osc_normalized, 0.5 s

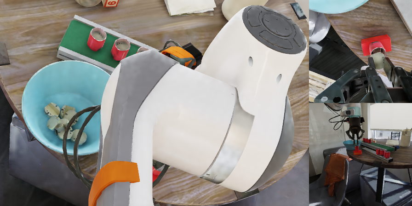R 492 -259 92, -5 -2 -100, 47 -88 0, 23. Camera 298 0 711, 40 -34 -85, -14 -94 31

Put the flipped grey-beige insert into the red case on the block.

[0.016, -0.004, -0.031, 0.002, 0.005, -0.095, 1.00]
